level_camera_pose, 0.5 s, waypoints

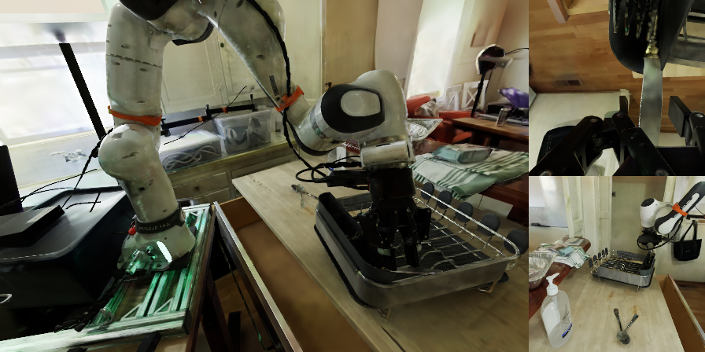R 208 329 282, -3 85 -53, 96 16 21, 43. Camera 514, -5 43 90, 99 11 0
R552582320497585447596516521043

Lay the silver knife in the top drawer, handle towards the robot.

R553585319500585448596514522044
